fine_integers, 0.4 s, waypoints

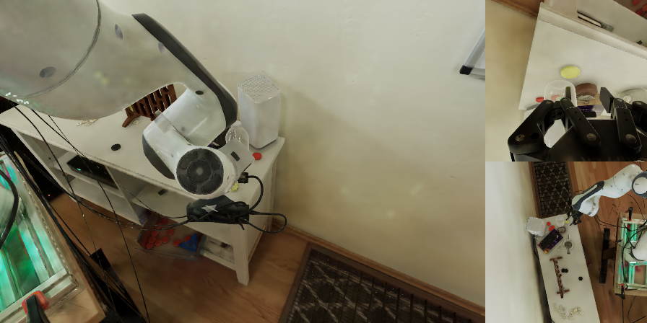R 468 -198 48, 47 45 -76, -66 75 4, 49. Camera 182 -577 570, 50 52 -70, 69 -72 -4
46802,-19799,4830,-8625,23145,3668,4928

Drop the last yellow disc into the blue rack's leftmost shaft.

48406,-21123,3962,-7660,22823,3045,4949
